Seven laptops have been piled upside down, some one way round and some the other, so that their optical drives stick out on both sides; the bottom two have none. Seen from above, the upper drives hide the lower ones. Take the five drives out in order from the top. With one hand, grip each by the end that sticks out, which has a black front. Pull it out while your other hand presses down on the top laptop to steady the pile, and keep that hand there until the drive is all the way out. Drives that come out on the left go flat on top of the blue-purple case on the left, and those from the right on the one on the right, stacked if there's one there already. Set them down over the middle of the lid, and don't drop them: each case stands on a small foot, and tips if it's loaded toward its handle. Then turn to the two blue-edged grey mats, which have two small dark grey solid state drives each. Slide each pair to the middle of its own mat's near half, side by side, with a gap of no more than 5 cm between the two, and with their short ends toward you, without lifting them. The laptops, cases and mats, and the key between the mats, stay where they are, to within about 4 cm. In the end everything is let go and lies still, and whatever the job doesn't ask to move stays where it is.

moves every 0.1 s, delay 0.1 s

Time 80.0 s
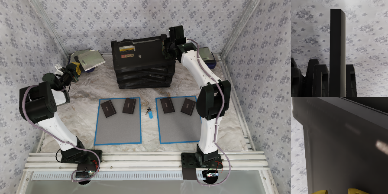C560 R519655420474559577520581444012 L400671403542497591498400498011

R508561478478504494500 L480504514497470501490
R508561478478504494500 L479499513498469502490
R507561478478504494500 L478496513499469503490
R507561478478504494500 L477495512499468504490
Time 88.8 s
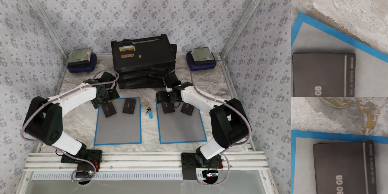C560 R526701361489592537599507514092 L438702359491595529588494547093

R508515485495499493500 L496512474490503503500
R508513486495499493500 L494511476491501502500
R508511487495500494500 L493511477492500502500
R508511487495500494500 L493511478492500502500
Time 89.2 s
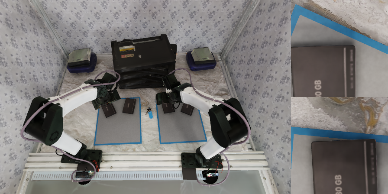C560 R526702360489592537599505516092 L439702358491596528589495544093

R508511487495500494500 L492511478492500502500
R508511487495500494500 L493510478492500502500
R508510488495501495500 L494508481493500502500
R507507490495501496500 L496503488496500501500
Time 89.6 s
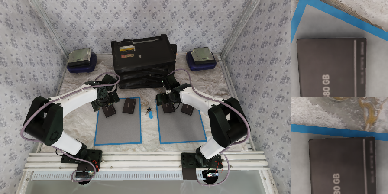C560 R527703360491593537599503516092 L438704354490597523590499544093

R506504491496501497500 L498500494
R504503493497501498500 L499499498
R502501495 L500497500
R501501497 L500497501
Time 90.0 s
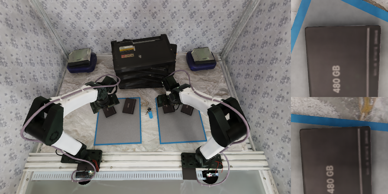C560 R528705358494594534599500516092 L437705352489597520590501544093

L500497501
L500498501
hold
hold
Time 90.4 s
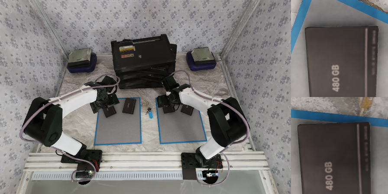C560 R528705357495594533599500516092 L437705352489597521590500544093

hold
R500500498500500501500 L501501498
R500501496 L503502496
R500501493500499501500 L504502494
R499499494501498501500 L505502494501498500500
R498496495503498502500 L504502494
